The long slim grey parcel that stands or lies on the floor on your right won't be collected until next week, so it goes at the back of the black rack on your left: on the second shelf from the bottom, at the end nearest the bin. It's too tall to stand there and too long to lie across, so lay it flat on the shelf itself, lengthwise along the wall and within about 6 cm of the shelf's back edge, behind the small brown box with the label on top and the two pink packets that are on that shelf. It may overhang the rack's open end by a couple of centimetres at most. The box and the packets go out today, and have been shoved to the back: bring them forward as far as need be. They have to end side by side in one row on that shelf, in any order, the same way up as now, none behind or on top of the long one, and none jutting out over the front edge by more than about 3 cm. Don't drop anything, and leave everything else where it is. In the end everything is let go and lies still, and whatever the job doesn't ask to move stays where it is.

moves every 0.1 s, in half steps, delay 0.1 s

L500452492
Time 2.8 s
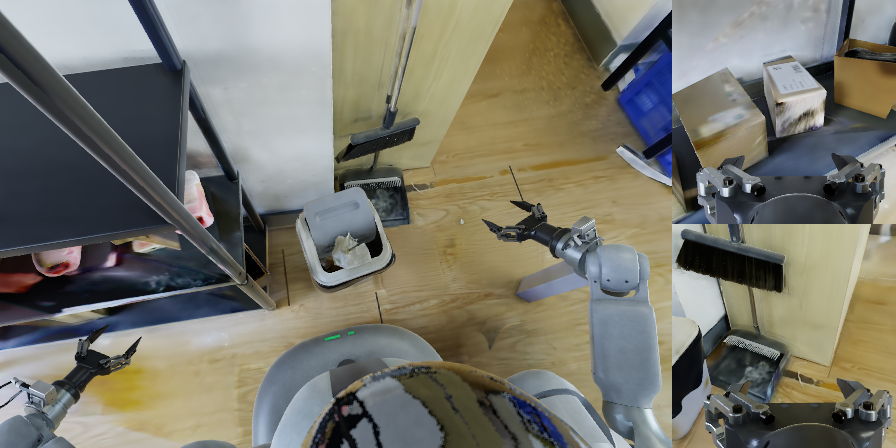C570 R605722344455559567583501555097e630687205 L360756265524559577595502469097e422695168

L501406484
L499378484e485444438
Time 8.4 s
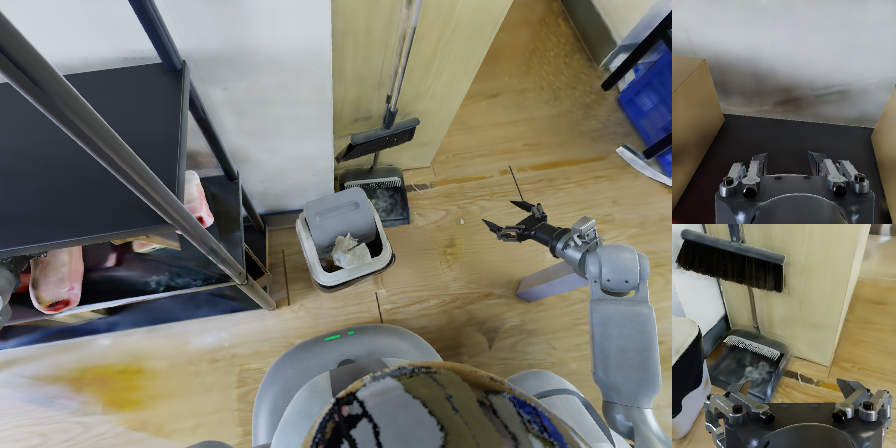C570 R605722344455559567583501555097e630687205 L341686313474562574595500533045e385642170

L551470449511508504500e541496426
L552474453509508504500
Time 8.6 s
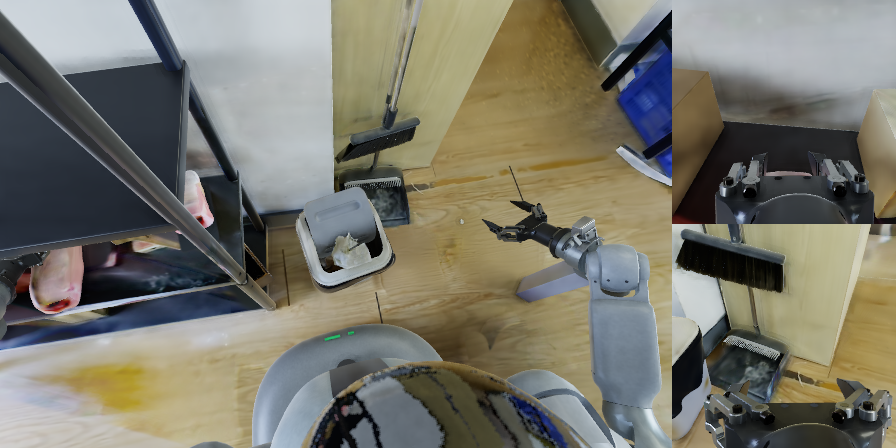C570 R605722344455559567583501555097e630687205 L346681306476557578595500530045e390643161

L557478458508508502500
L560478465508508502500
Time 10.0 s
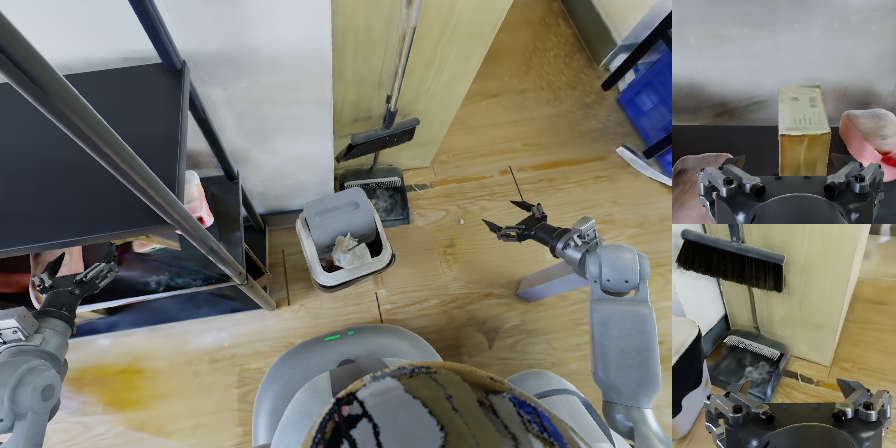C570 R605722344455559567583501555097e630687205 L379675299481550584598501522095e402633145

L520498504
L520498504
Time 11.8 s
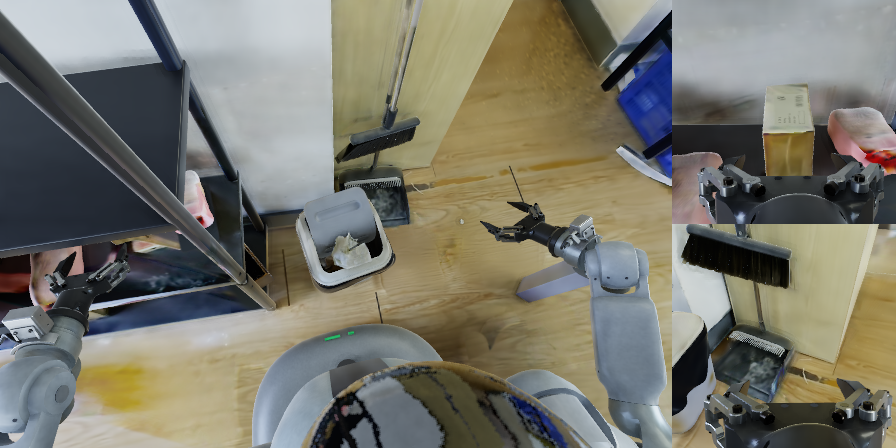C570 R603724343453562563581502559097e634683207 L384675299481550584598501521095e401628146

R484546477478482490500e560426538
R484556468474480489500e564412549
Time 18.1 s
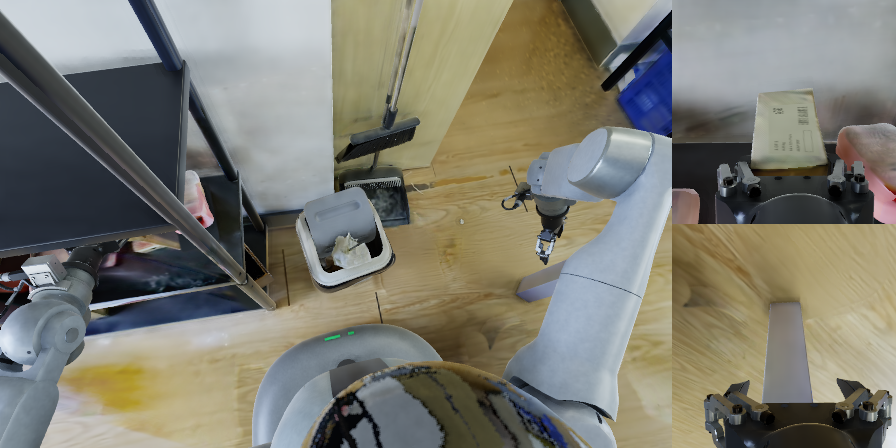C570 R652746323541585467557504582097e599605307 L380681320484550585598500519070e386629166

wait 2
R510506492 L505500472
R520512481 L511502443
R526514472e491508506 L515502430
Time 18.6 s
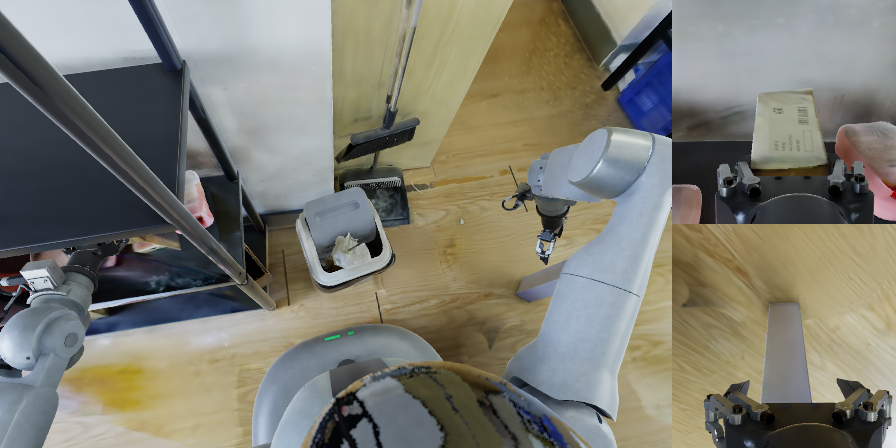C570 R653747323541585468556504583097e600605307 L380681316484550585598500519070e388629163

R524516468500500500500e484508509 L519502432
R528510471 L519502432
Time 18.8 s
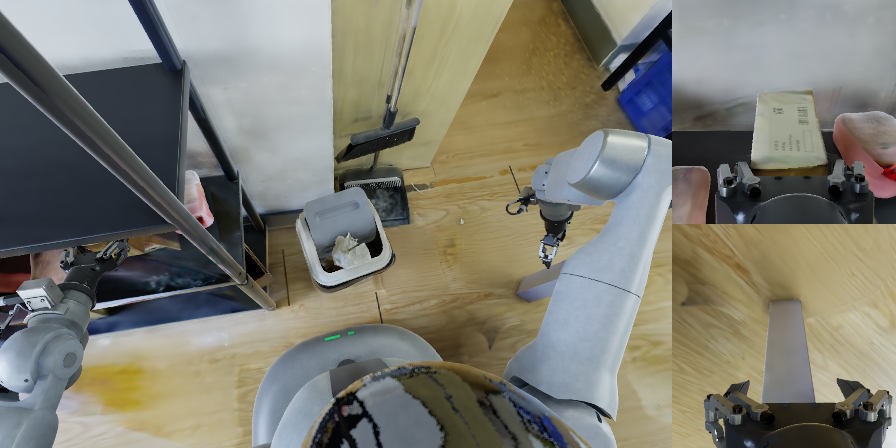C570 R656748320541586468557504582097e600606307 L381681309483550585598500519070e393629156

R526512470 L519502432
R523514474 L517506442
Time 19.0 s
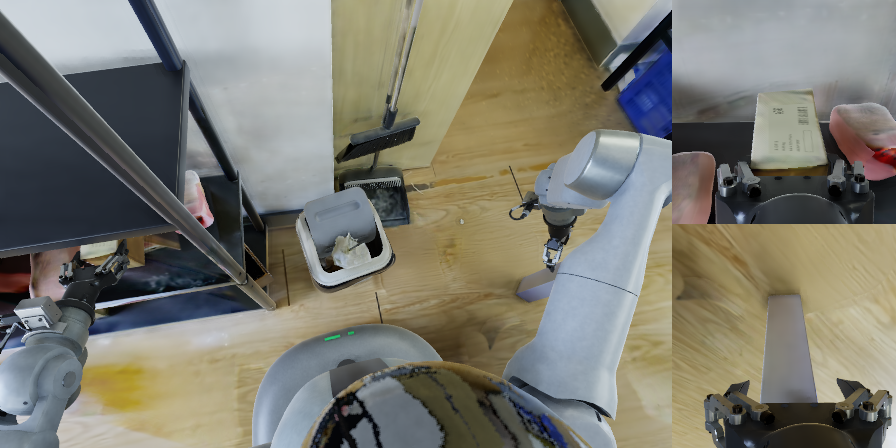C570 R658749318542585468556503583097e599607308 L383681302483550585598500519070e398628149

R523512474e495512505 L515510452e545506456
R521510477e490512508 L511516465e532510470
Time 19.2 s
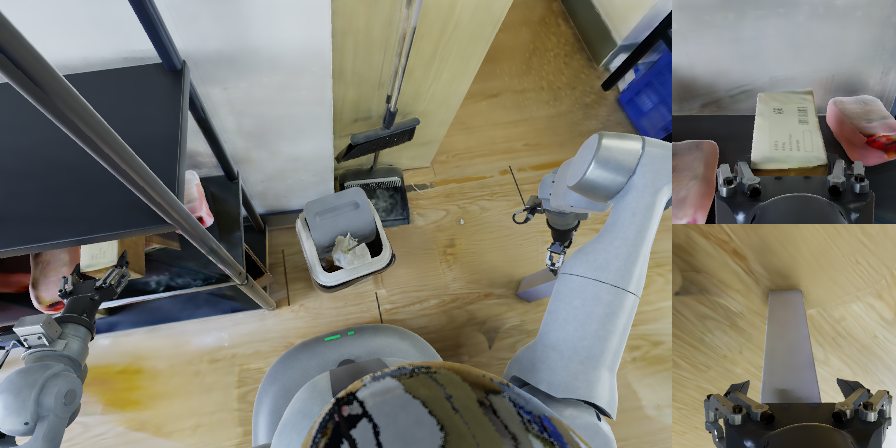C570 R661751316541585468556503583097e600608308 L384682297483550585598500519070e403627144

R524506480 L507520475
R519506483 L504512489
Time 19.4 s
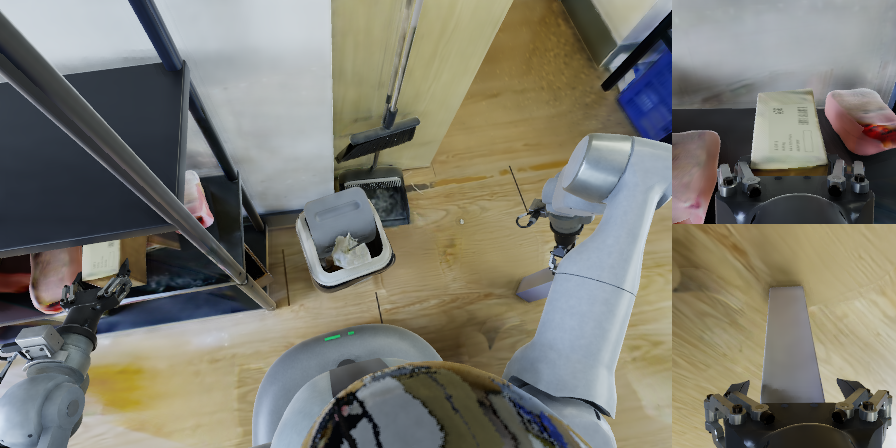C570 R663752314541585468556504583097e599609308 L385683293483550585598500519070e406628141

R520508481 L503506494
R521508484 L502502500500500502525
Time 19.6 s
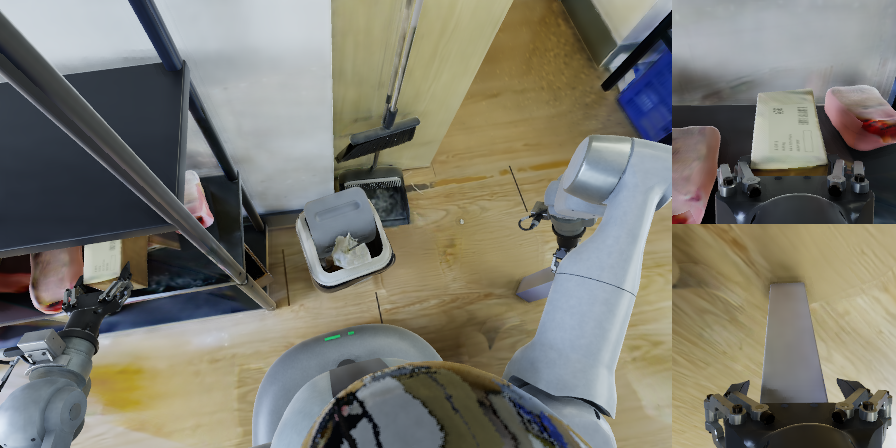C570 R664752312541585468556504583097e600610308 L385684292484550585598500519070e407628140

R521508484 L502502500500500502525
R521506484 L502504498498500500521
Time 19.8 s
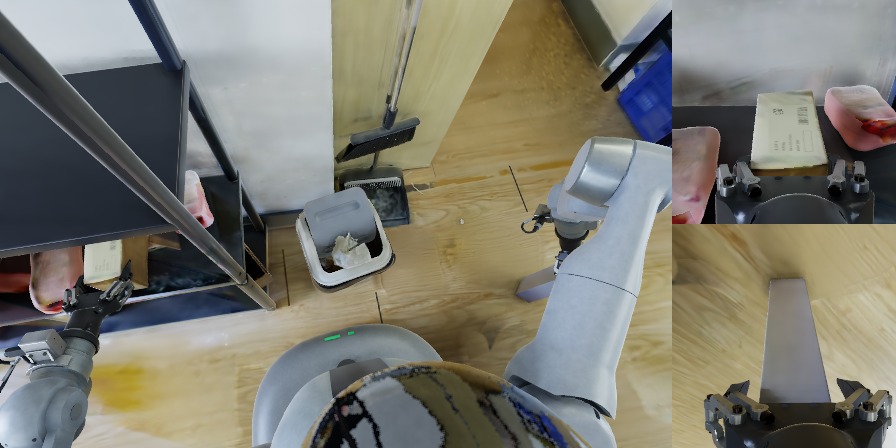C570 R666753311541585468556504583097e601610308 L385684292483550585598500519079e407628140

R521506484e504510501 L502504498498502500507e500510498
R514504489e498508502 Le500510498
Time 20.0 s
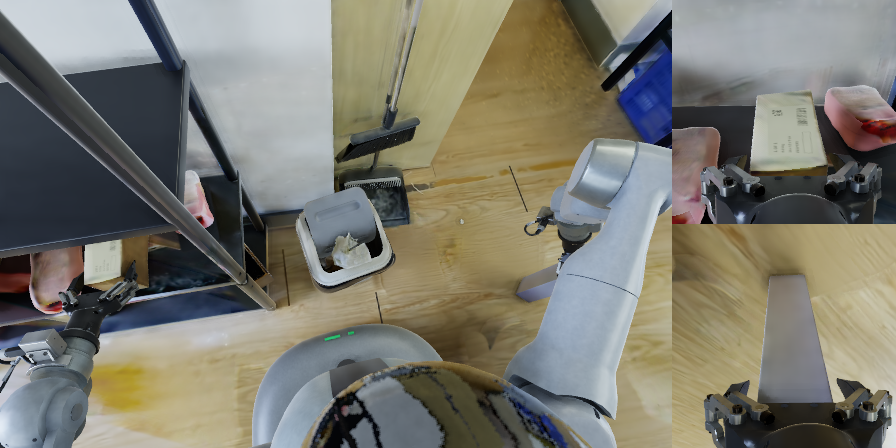C570 R668754310541585468556504583097e602611308 L386684292484550585598500519092e407628140

R507500495 L496502499
R502500502500498498460 L497474495
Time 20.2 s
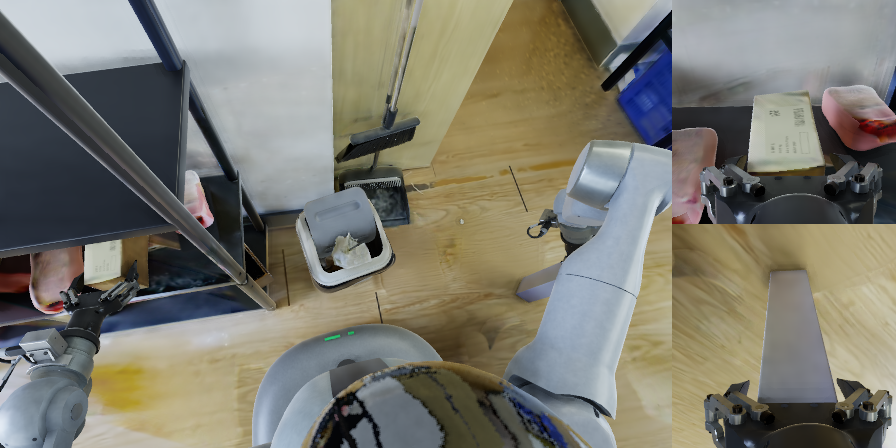C570 R670754308541585468556504582097e602612308 L386684293484550585598500518093e407629140

R500500500500498498460 L497444493
R499500496500500500460 L513432505
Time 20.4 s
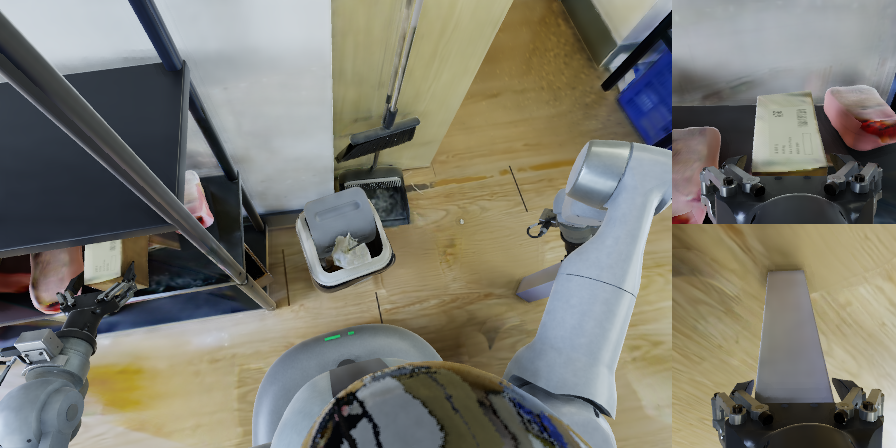C570 R670754309542585468556503583079e602612308 L385681292484551584598500519093e408629139

R498500498500500500460 L530440512
R498502498500500500460 L551466522e483486515
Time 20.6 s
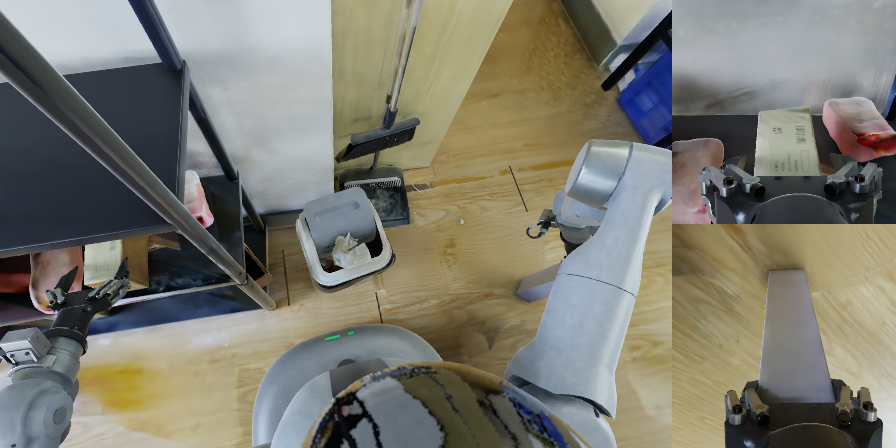C570 R670754309542585468556503583068e601612308 L387674292483551584598500520093e408629139

R498502500500500500460 L565484533e466482528
R500490500500500500460 L574500539
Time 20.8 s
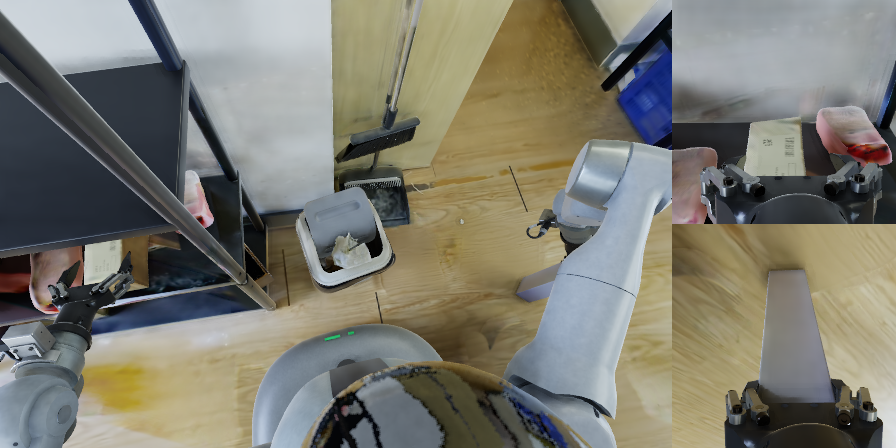C570 R670754309542585468556503583068e601611308 L392672295482551584598500520093e406628141

R500480500 L574500541
R502472500 L566504547500502500460
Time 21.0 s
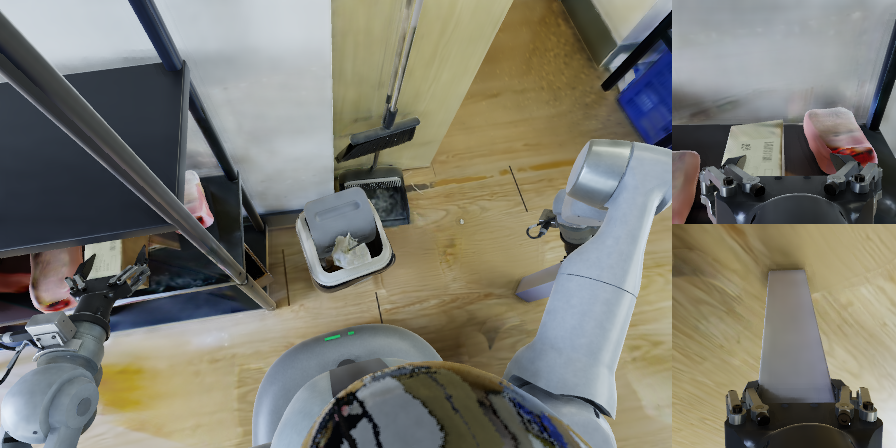C570 R669754309542585468556503583067e601611308 L397672298482550584598501520093e402628145

R506468501 L559508552498502500460
R503464505 L550512560498504500461
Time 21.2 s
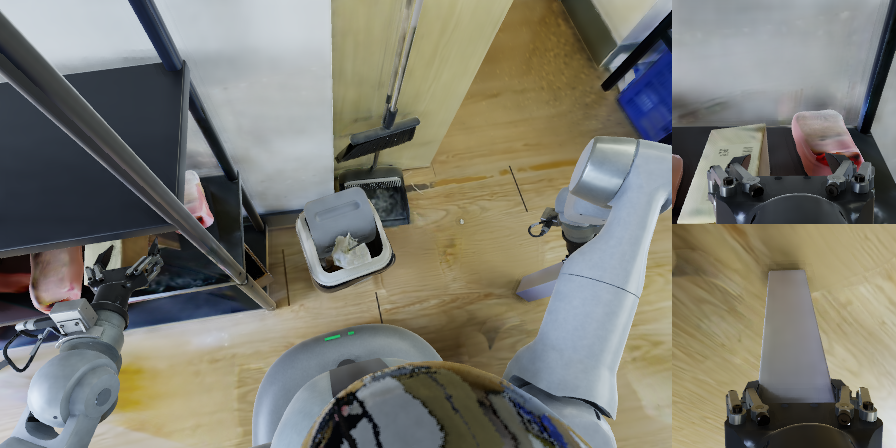C570 R669751309541585468556503583067e601608307 L403673303482551584598501521074e396628152

R502460511 L539514564498504498480
R504462513 L525514560498502498492
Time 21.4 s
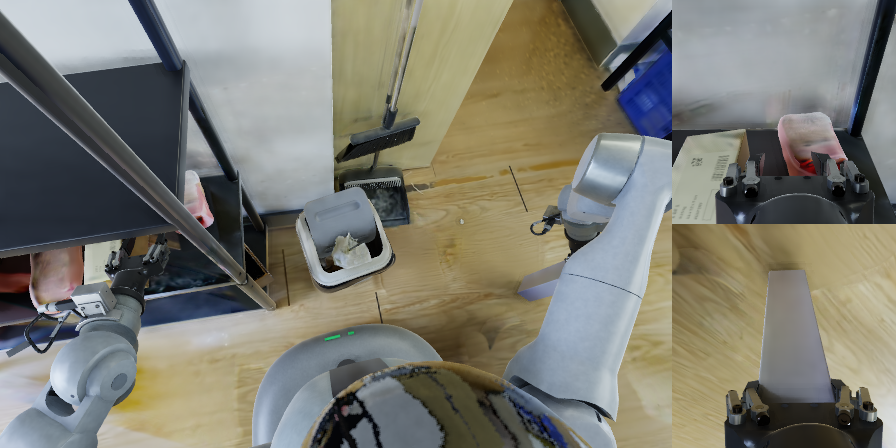C570 R669748309541585468556504583067e601606307 L408675309483552584598500520050e389629161

R504466511 L517512552
R505472507 L513510541
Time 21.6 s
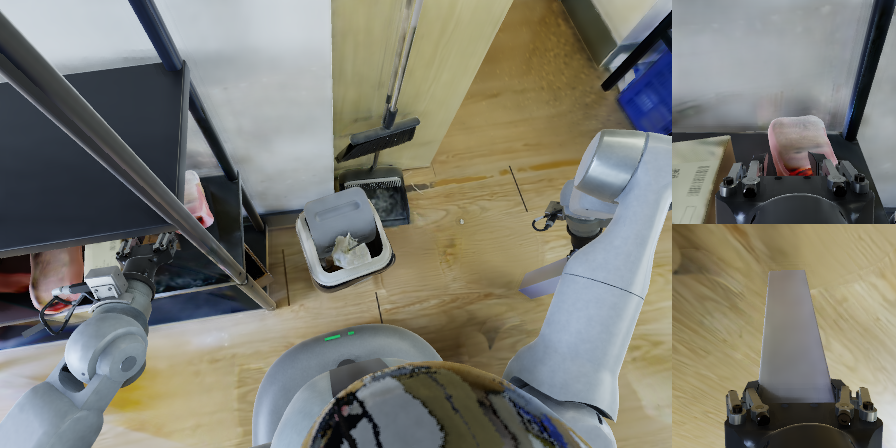C570 R668745310541585468556504583067e600604306 L410676315484552584598500520045e384629170

R505482505 L508506524
R506490503 L506506520
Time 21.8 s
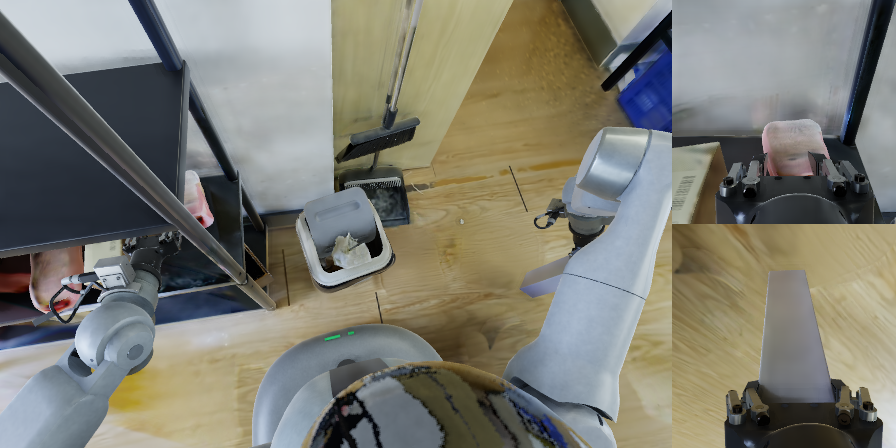C570 R668743311541585468556503583067e599602306 L411677318484552584598500519045e382629175

R506494501 L506506522
R506494503 L508506522
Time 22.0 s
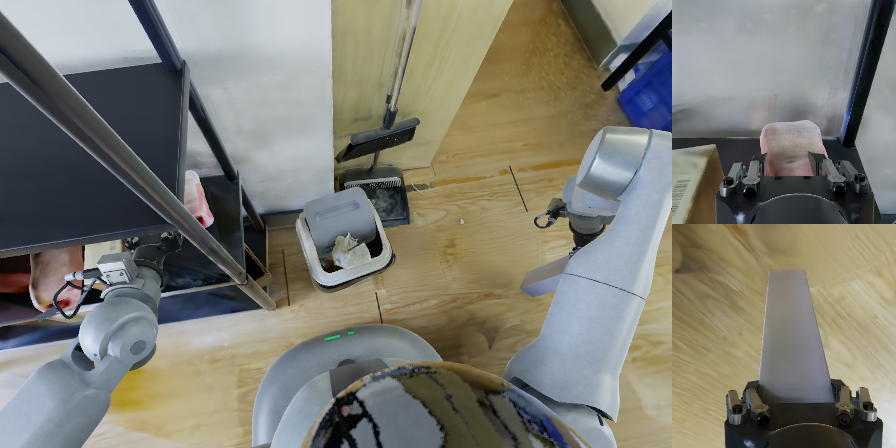C570 R669743311541585468556504583067e599602306 L411678320484552584598500519045e381629178

R504496503 L505504517498500500500
R504496503 L505502515
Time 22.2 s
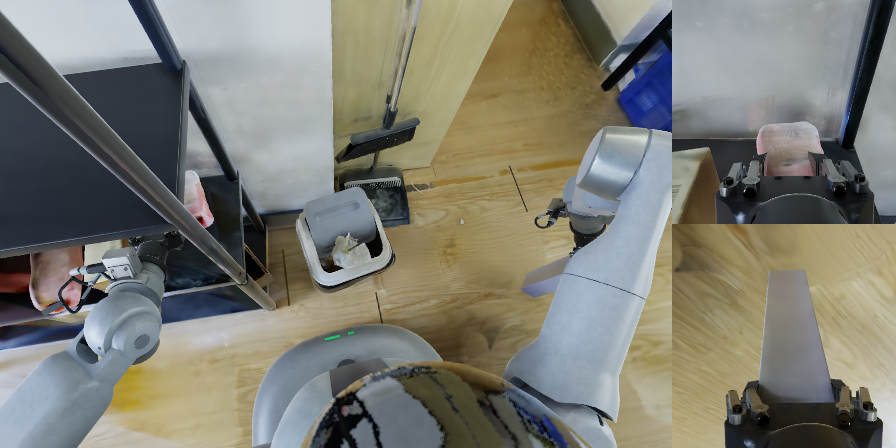C570 R669742311542585468556504583067e599602306 L412679322484553583598499520045e380629181

R502496502 L505500517
L505498517
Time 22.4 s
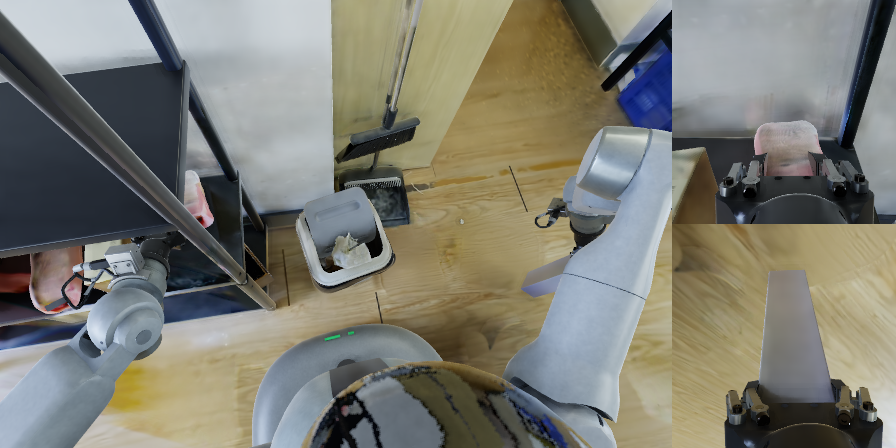C570 R669742311542585468556503583067e599602306 L413679323484553583598499520045e379629183

L505500515
L502500511
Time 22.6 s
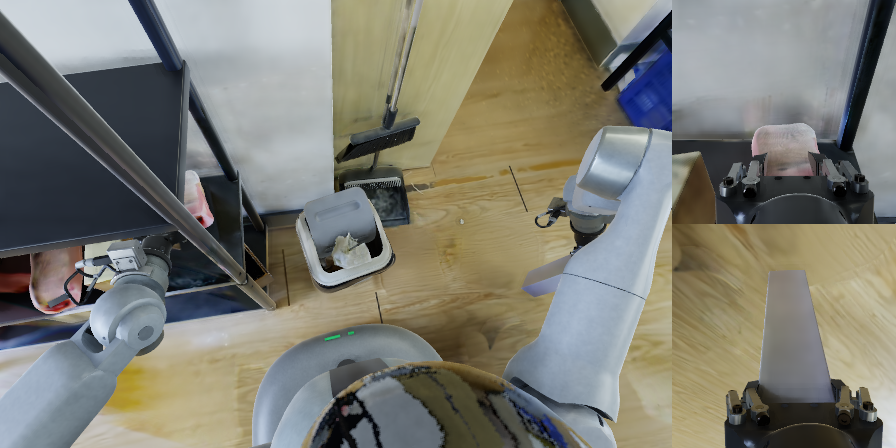C570 R669742311542585468556503583067e599602306 L413679325484553583598499520045e379629185

L501500504
hold
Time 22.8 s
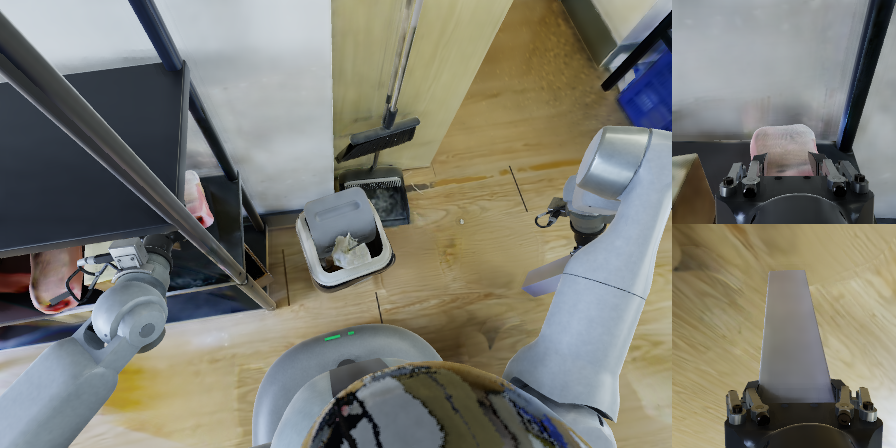C570 R669742311542585468556503583067e599602306 L413679325484553583598499520045e379629186

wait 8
R484478507504496509490 L495504526498502500500
R469454514510492520490 L490506551
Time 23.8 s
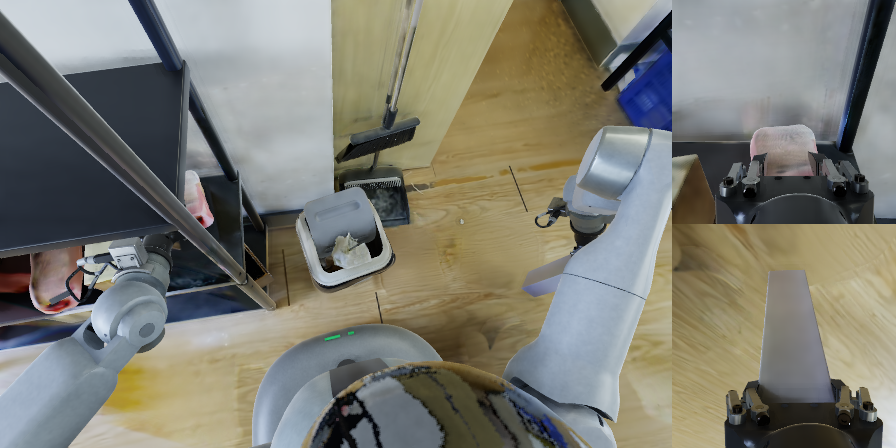C570 R668741311541586469555504583067e599600305 L413680326484553583598499519045e378630187

R462442517514492523490 L484506564
R464444507512494523490 L482506562498500500500
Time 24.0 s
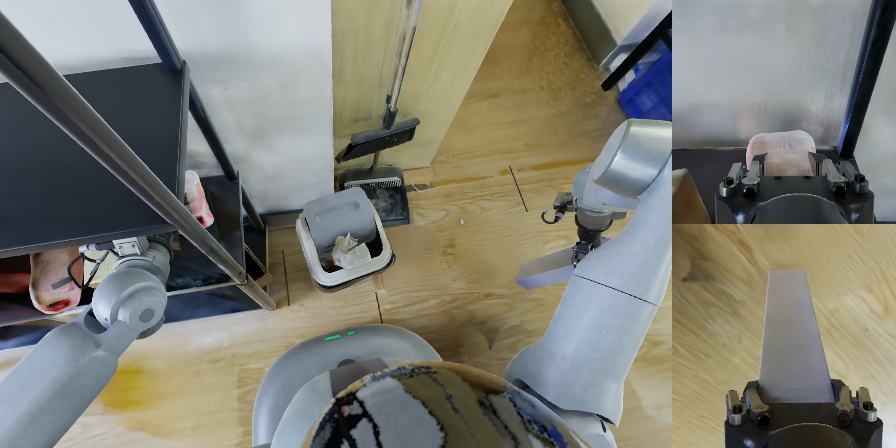C570 R665736314536590475552504585067e600593302 L412680332485554583598500518045e377630192

R462446507510494524490 L482506562
R463444511512492523490 L480506563498500500500
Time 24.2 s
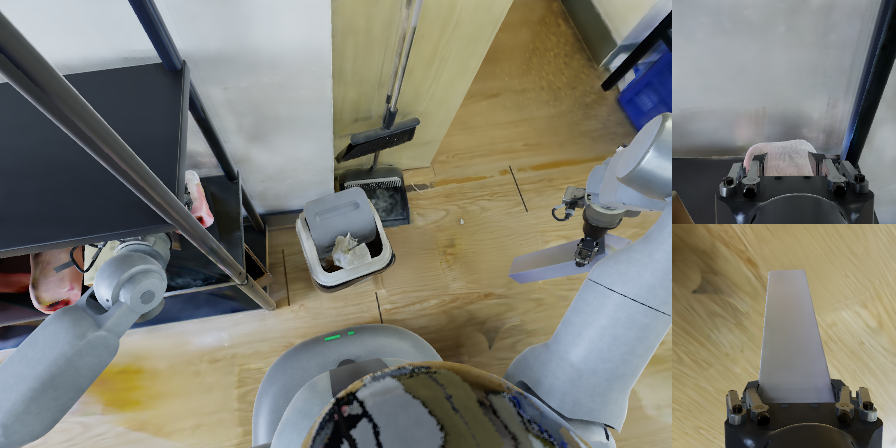C570 R661730315529594479549504587067e601585297 L411681338485555582598500518045e376630199

R463444513514492523490 L482508562
R461444513512492523490 L482506562496500499500
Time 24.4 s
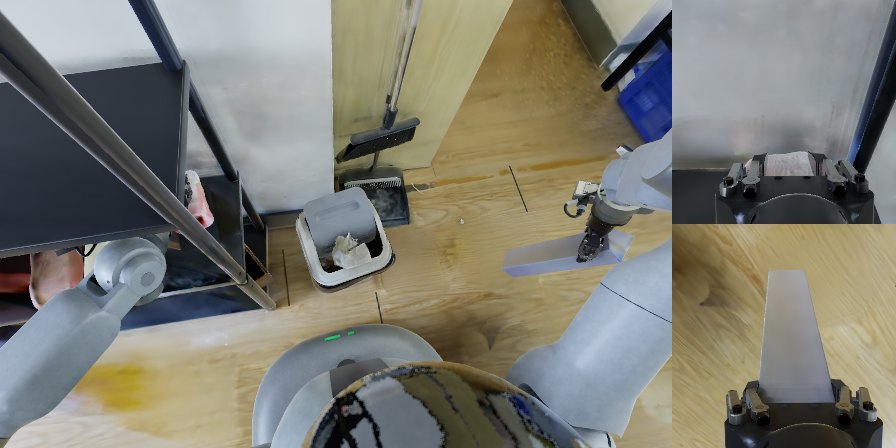C570 R657724317521596484546504589067e603579291 L410682344486555582599500517045e376630204

R461444513512492525490 L484514552492500498500
R459444514514492525490 L486518542492500498500
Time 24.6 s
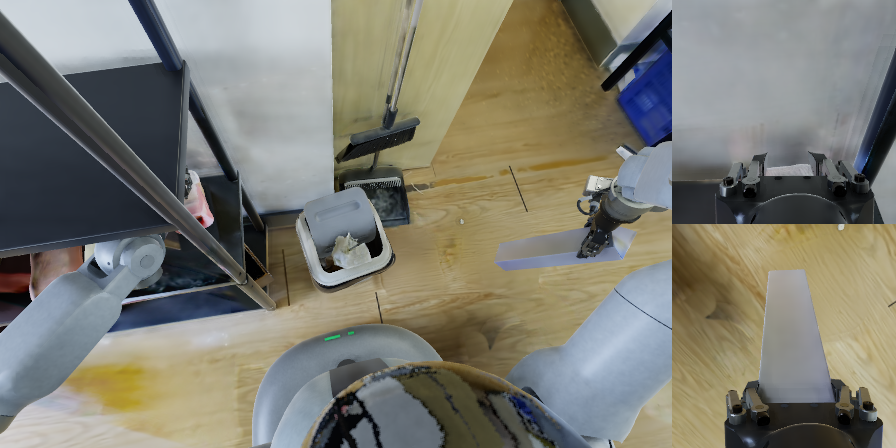C570 R653718318514598489543504590067e604574286 L409683350487557581599500517045e376630210

R458446516514492523490 L488526530488498498500
R454448518512492523490 L491532525486498497500
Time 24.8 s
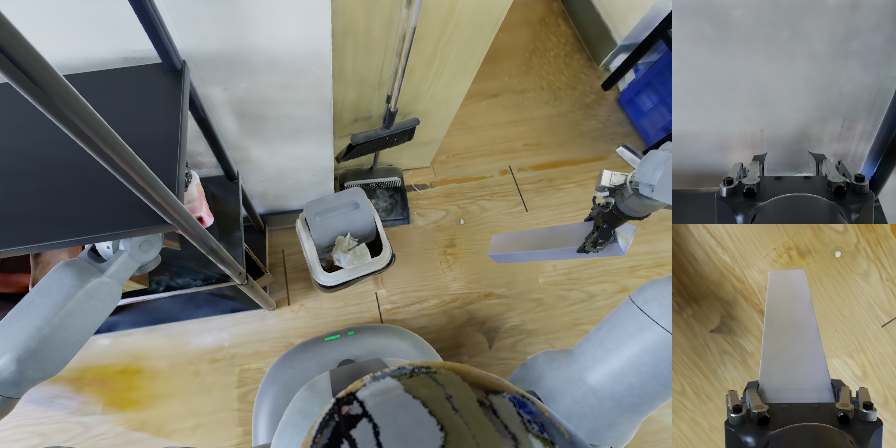C570 R648711320504600495539503592067e606569279 L408687354487561578599500516045e376630216

R450452519510492524490 L491528525488498498500
R447454520510492524490 L490530522486498497500e507484540
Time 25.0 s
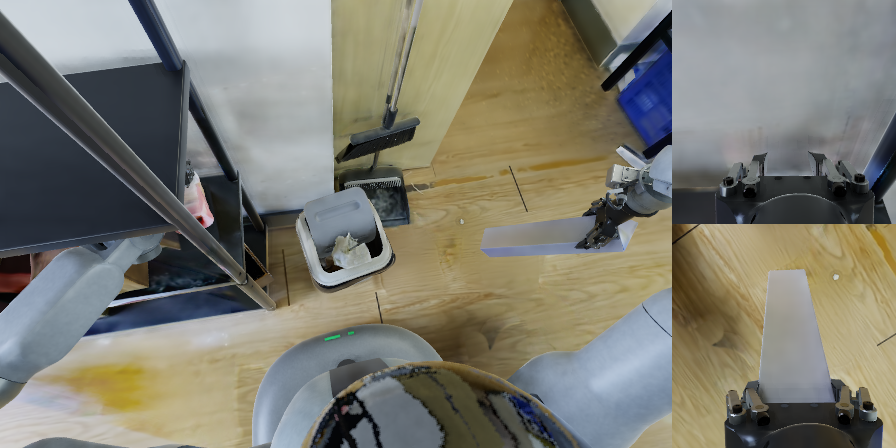C570 R645707321498600498537503593067e607566275 L407689356487564576599500517045e377630219

R445456524512492523490 L493520513492500498500e503482525
R442456528512492523490 L493504507
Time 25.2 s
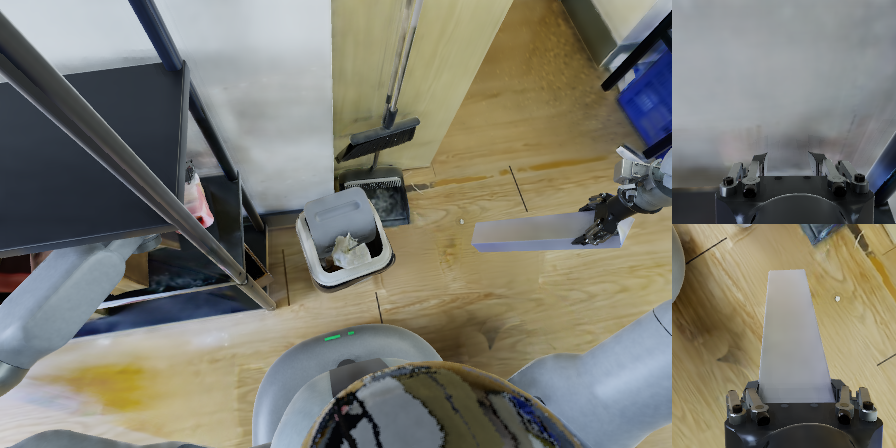C570 R639703323490599501534503594067e608565271 L407691358488567573599500517045e377629222

R434462524510492524490 L501500476
R432466526508492524490 L509498451
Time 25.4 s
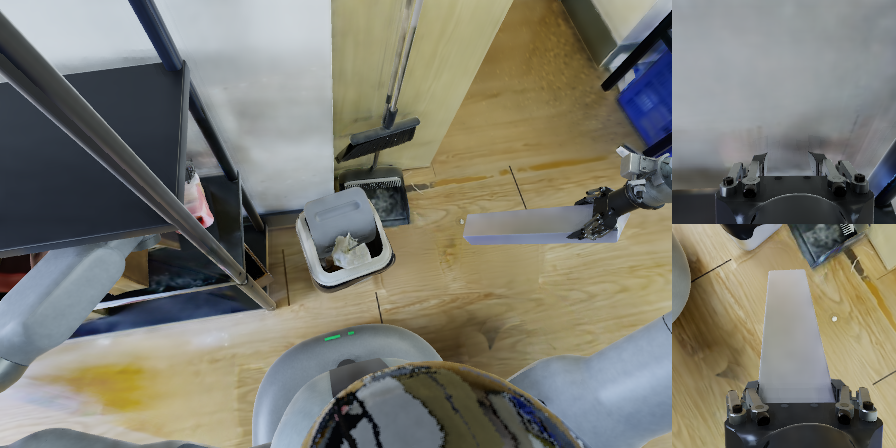C570 R634699325482598503532503595067e610563268 L407692358488567573599500517045e377628222

R429468529508490522490 L516500438
R429470529508490520490 L520502437
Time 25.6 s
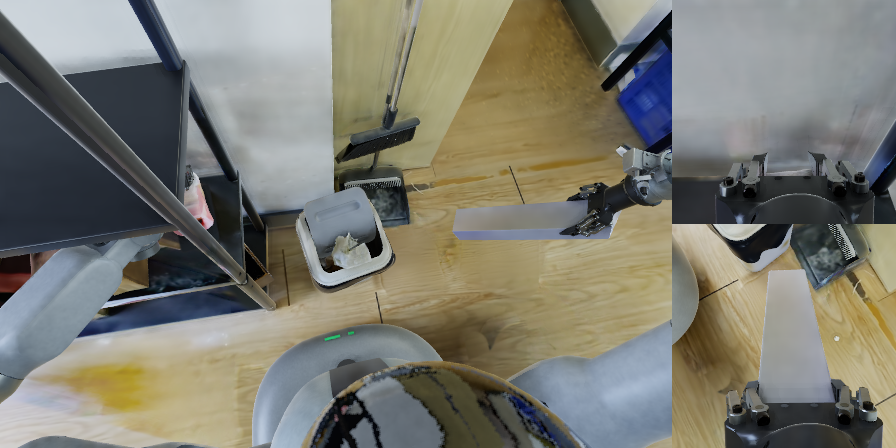C570 R628696326475597505529503596067e611563266 L407691353487567573598500517045e377628218

R425474528508492522490 L518504436
R424476526506492522490 L518504436
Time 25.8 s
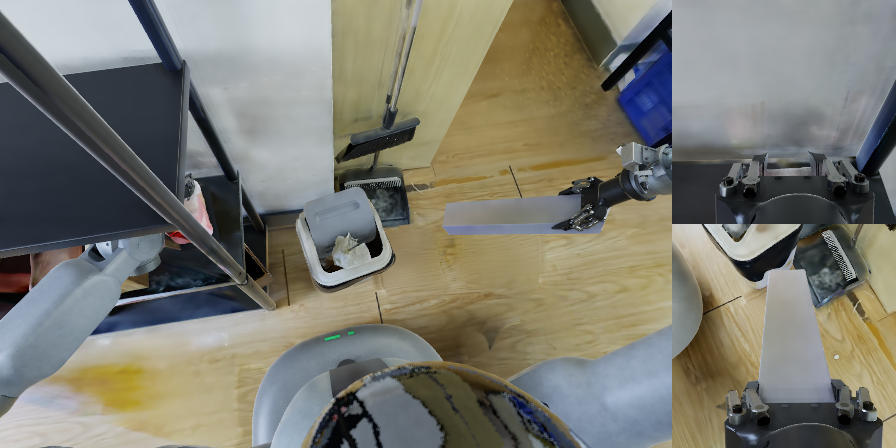C570 R620692329467594506526503597067e613563264 L409691345487567573599500517045e376628211

R422478526506490522490 L520504437
R421478528506490520490 L521504435
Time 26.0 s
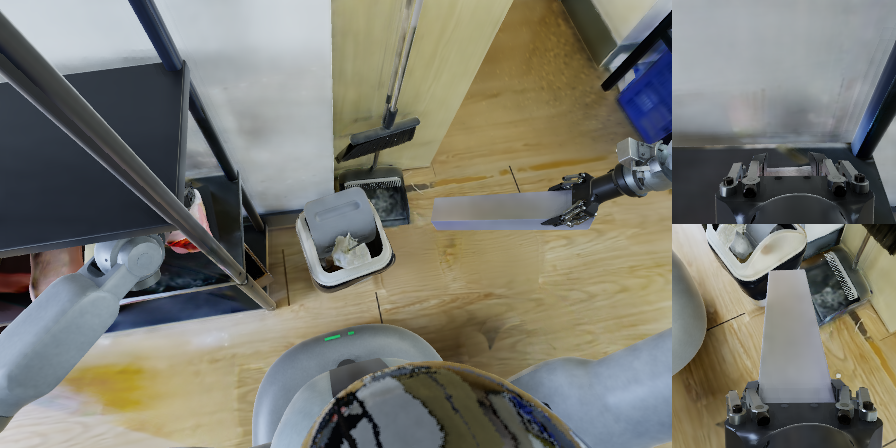C570 R615691330462592506524503597067e613563264 L410691341487567573599500517045e376629207

R421478528506492520490 L518504436
R420478525506492522490 L518504440
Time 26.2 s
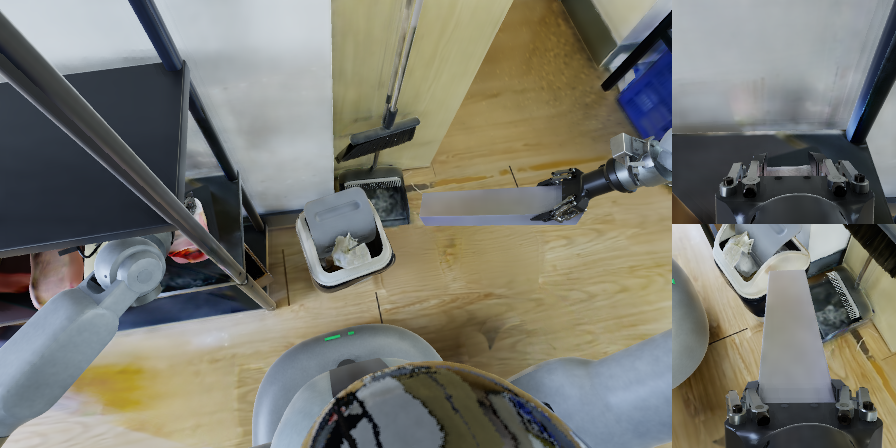C570 R608689332456590507521503598067e615564264 L411691335487567573599500517045e376629202

R420478523506490522490 L515506454
R420478523506490522490 L511506465
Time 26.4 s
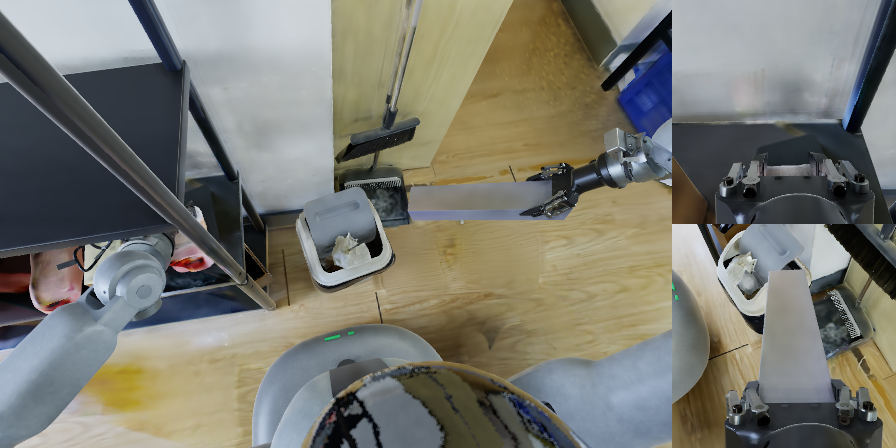C570 R601688334451587507519503598067e616565264 L413691330487567573599500517045e377629197

R420478525506490522490 L506506479
R420478525506492520490 L502506488
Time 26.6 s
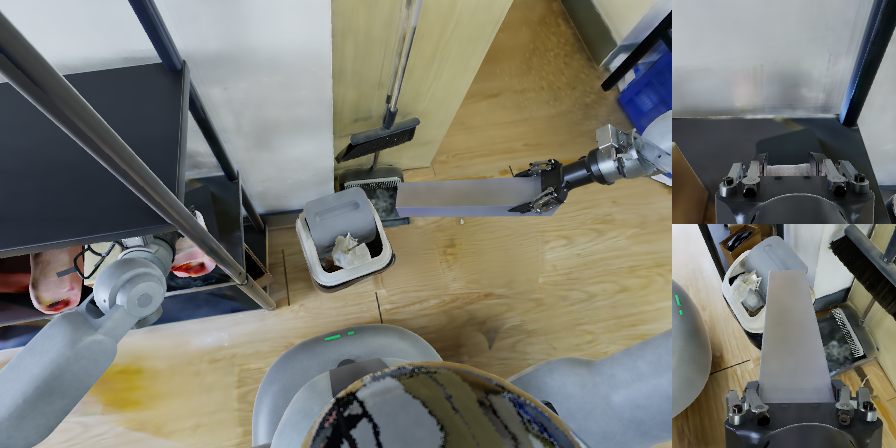C570 R594686336445583506516503599067e617566264 L413691327488567574599500517045e377629195

R420478523504492519490 L499482494506500501500
R419478521504492519490e517520509 L497456493514500503500
